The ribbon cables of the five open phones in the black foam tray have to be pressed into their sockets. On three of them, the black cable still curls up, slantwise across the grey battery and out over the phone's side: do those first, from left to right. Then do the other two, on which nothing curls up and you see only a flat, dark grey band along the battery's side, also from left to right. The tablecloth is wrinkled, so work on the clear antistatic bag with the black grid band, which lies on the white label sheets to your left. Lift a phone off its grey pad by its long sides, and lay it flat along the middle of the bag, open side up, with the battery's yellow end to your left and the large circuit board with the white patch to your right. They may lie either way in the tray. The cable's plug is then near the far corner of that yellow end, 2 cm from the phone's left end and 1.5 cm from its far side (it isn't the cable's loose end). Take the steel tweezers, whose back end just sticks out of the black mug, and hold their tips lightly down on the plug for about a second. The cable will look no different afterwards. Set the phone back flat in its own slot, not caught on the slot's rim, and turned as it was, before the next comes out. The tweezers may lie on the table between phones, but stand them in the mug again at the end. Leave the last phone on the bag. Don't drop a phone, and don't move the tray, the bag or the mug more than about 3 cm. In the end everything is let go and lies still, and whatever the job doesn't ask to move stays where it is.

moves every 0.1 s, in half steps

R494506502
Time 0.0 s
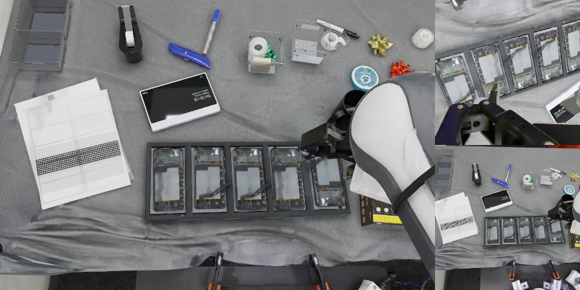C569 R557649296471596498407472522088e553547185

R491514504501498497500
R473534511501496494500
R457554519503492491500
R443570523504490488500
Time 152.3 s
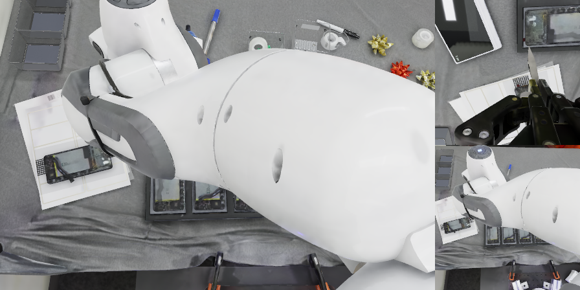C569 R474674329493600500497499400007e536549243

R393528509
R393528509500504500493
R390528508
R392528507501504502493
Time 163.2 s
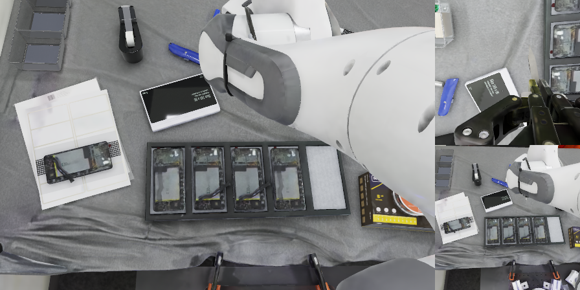C569 R533671346499600503493503400007e547548242

R589480489494494502492
R585480491494494502492
R586482496494494502492
R585482498493494500492
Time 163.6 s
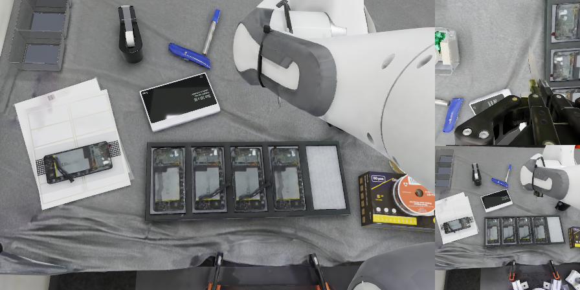C569 R547671347500600503493503400007e550548242

R586482503491494501492
R588484506491494501492
R589488508491494501492
R589490510491494501492
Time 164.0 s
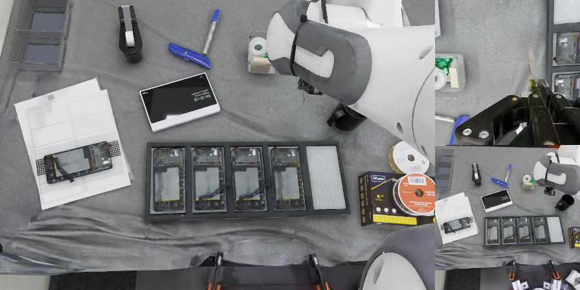C569 R562671349501600503493503400007e552548243

R589492510491494501492
R587490512492494503492
R587490512492494503492
R584490511492494503492
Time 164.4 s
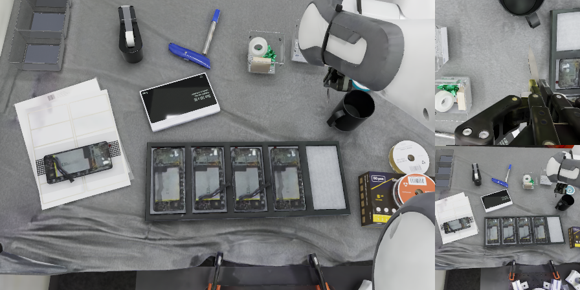C569 R576672352503600503492503400007e556550246

R576488509492492503492
R563488508492492503492
R549488506492494503492
R537488504491494504492
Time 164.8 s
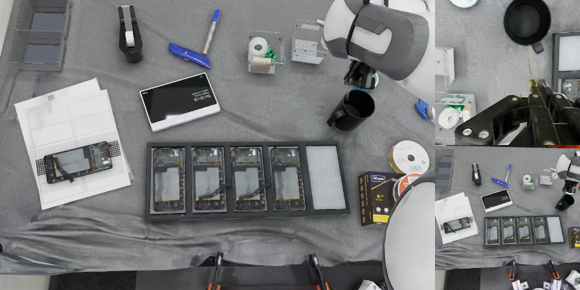C569 R587672354504600503493503400007e559552249

R528488503491494504492
R523486502492494506492
R519486499493494504492
R517484496493494504492
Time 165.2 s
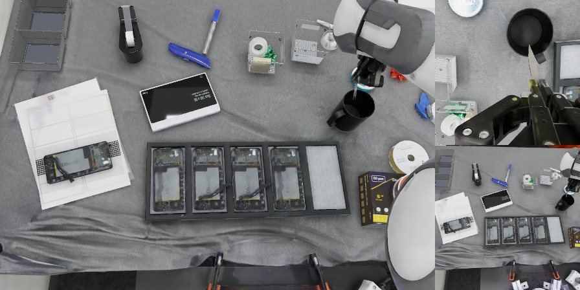C569 R592672355504600502493503400007e560553251

R514484496493494504493
R514484496492494506492
R514484496492494506492
R508486494492494506492
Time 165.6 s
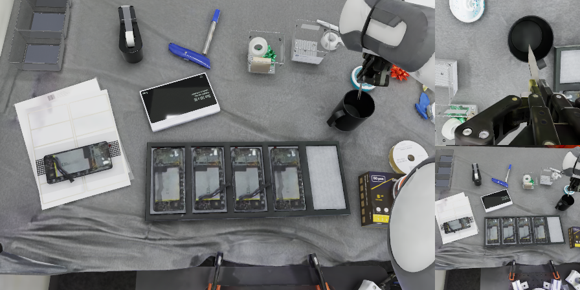C569 R595672355504600502493502400007e561554252

R504486495493494504492
R498486494493494504492
R496484493494494506493
R496484493494494506492
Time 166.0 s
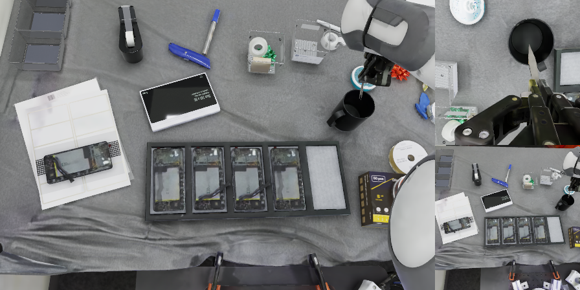C569 R595672355505600502493502400007e561554252

R494484494494494506493
R493486493494496506493
R491490494496498505492
R489494495
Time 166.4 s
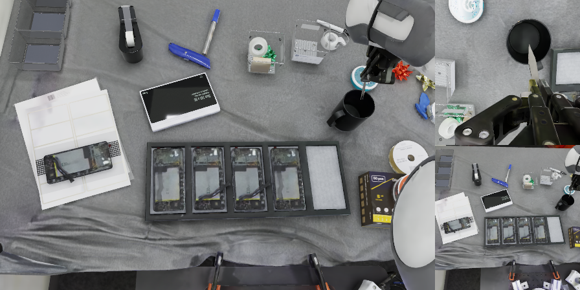C569 R596671355504600500496500400007e561554252

R491498497
R493500497
R496500498
hold
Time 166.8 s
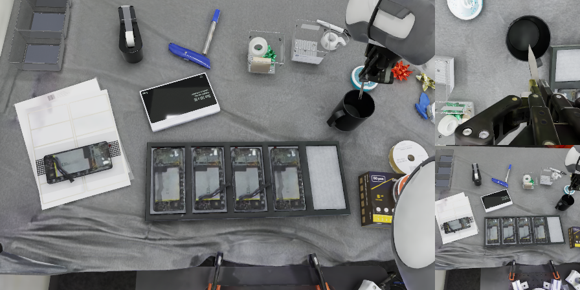C569 R595671355502600499496499400007e562554252

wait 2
R499530498
R498560497
R498578497
R499598503
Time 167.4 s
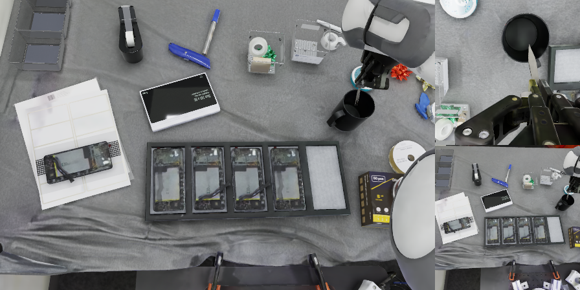C569 R594676353501600498495498400007e562555254

R502606506
R503604508
R504582509
R504560509
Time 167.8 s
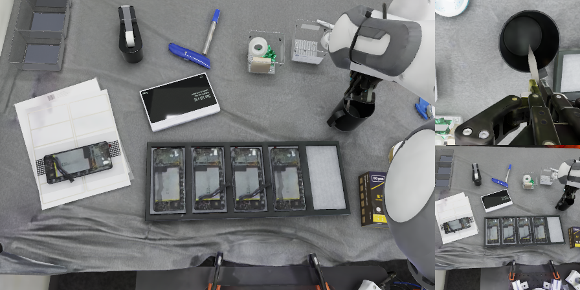C569 R594690353501600497496497400007e564559260

R505532511
R505516511
R505506511506500498525
R505504511505500497525
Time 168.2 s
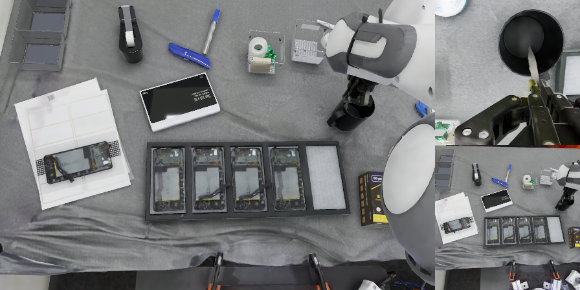C569 R594692353501600497495497400013e564561261

R504504509505500497523
R504504509505500497513
R477476501503498498500
R450448493
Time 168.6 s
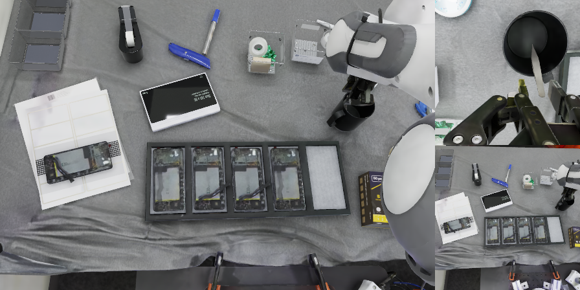C569 R593691355501600499496499400032e564560260

R421444483502496499500
R403448471499496498500
R396458459497496499500
R422472458
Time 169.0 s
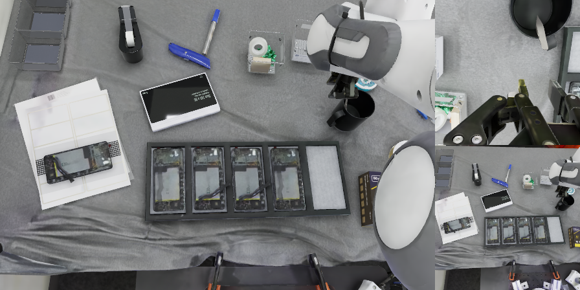C569 R580685355501600501500501400032e560556256

R425484456496500498540
R425492456496500498540
R413496457496500498540
R431496465498500497540
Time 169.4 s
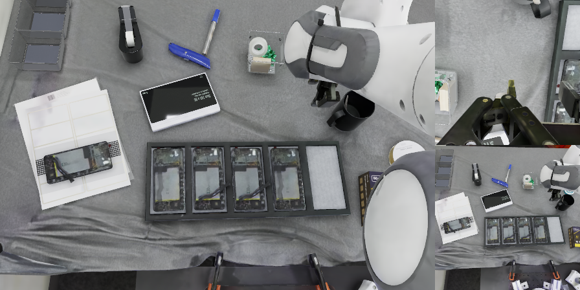C569 R571685351500600500502500400054e557554253

R427494467499500496532
R426494468499500496522
R417496466499500496512
R432496471
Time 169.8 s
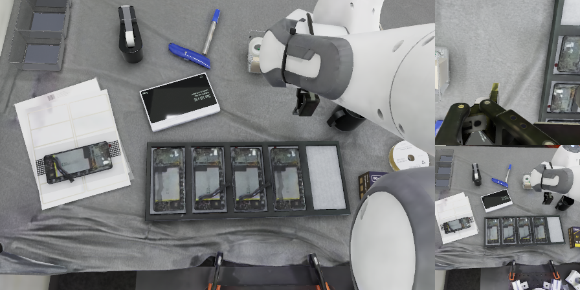C569 R557685348499600499504499400087e553552251

R431496469501500494500
R430496470501498494500
R420496467501498494500
R438496472
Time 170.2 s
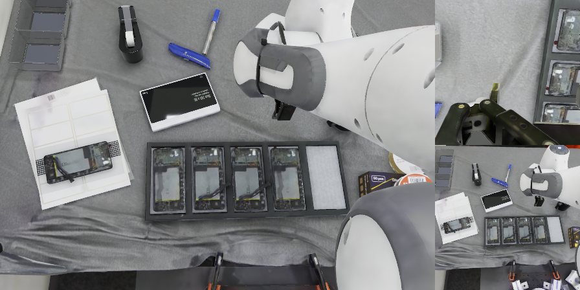C569 R545685346499600498507498400087e550552250

R435496471503500493500
R432498471503500493500
R421498468501498494500
R436498473
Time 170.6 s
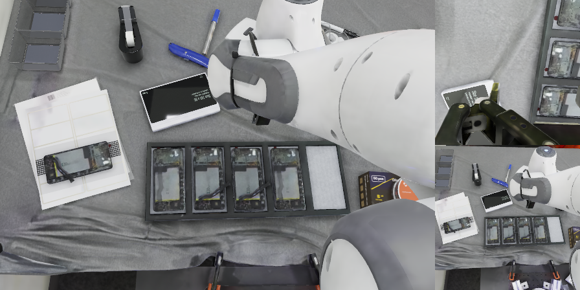C569 R533686343499600498509498400087e548551249

R435500474502498496500
R433504475
R423506472504498495500
R440506475503500493500
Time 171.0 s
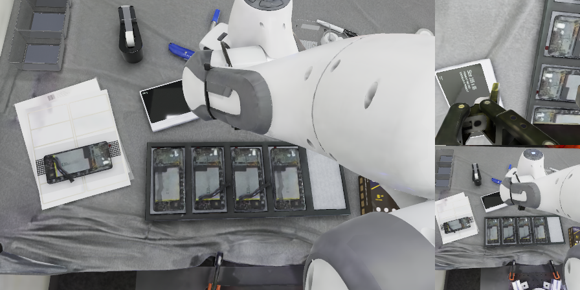C569 R522687340499600499511499401087e545551249

R437510475501498494500
R433514475
R424518476502498496500
R439518481
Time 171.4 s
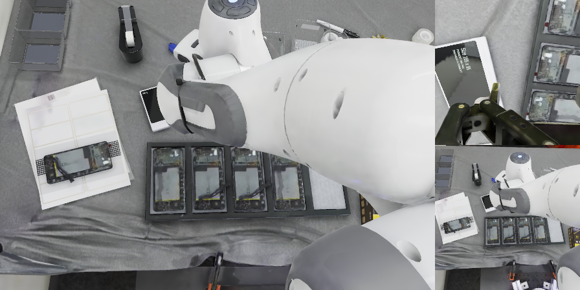C569 R512687337499600499513499401087e542551248

R435524481
R432528481501498494500
R422532480
R435528486
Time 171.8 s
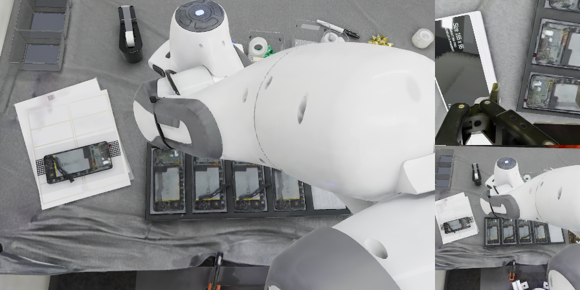C569 R500691333500600499515499401087e539552250

R433528489502498496500
R428528493
R418530492502498496500
R432526495
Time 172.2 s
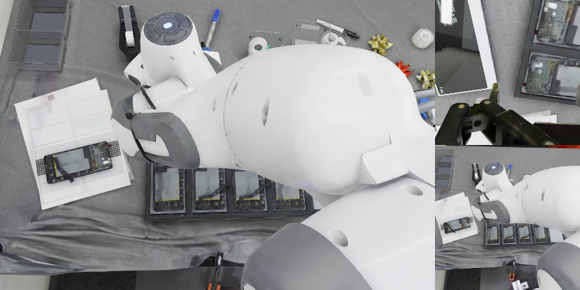C569 R489694330500600499517499402087e536554252

R429528494501498497500
R427530496
R417532495502498496500
R433528497
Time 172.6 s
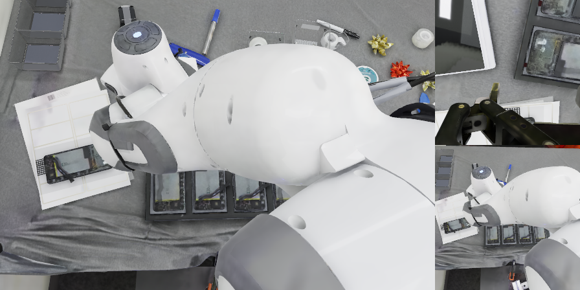C569 R480697328500600499519499402087e532556255

R426530494502498496500
R423532493503498498500
R413534493503498498500
R430530496
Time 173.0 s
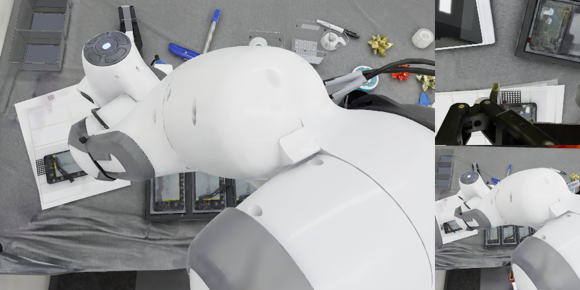C569 R469700326500600499521499402087e528559258

R427530496501498497500
R423532496
R415534494502498496500
R432530495
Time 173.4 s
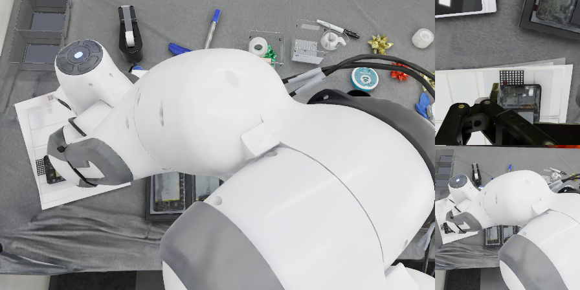C569 R456704324499600499524499403087e522564261

R428532493501498494500
R425532492501498494500
R418534492501498494500
R433528494501498494500
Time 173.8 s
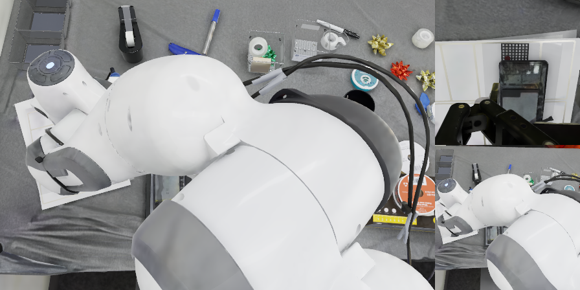C569 R446707322498600499526500403087e518567263

R435536493502498492500
R436542494502498492500
R436546494502498492500
R441546494502498492500
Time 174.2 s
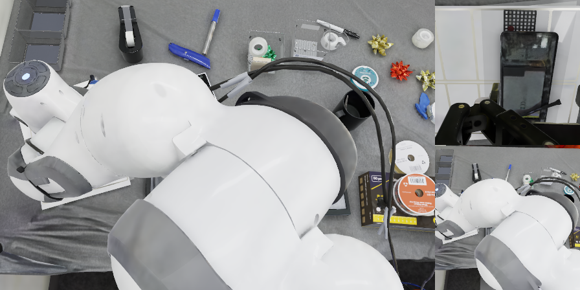C569 R435711319497600499528500404087e512573265

R464550500501498490500
R483548507502500489500
R498546511502500489500
R505540511503502491500
